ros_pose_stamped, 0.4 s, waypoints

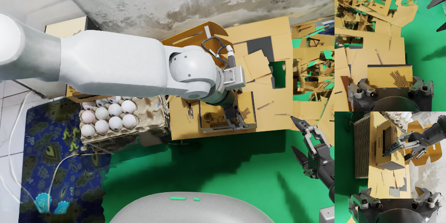R 364 -257 274, 74 46 -48, 52 6 85, 97. L 439 -140 224, 7 -27 -96, -99 -13 -3, 87. Camera 161 -203 1006, 32 33 -89, 10 -94 -32
right_pose: {position: {x: 0.3638, y: -0.2572, z: 0.2745}, orientation: {x: 0.500, y: 0.700, z: 0.471, w: 0.195}}
right_gripper: {position: 0.0966}
left_pose: {position: {x: 0.4387, y: -0.1398, z: 0.2237}, orientation: {x: 0.744, y: -0.654, z: 0.115, w: 0.078}}
left_gripper: {position: 0.0874}

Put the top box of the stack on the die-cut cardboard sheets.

right_pose: {position: {x: 0.3638, y: -0.2573, z: 0.2744}, orientation: {x: 0.500, y: 0.700, z: 0.471, w: 0.195}}
left_pose: {position: {x: 0.4420, y: -0.1406, z: 0.2132}, orientation: {x: 0.744, y: -0.653, z: 0.116, w: 0.079}}
left_gripper: {position: 0.0843}
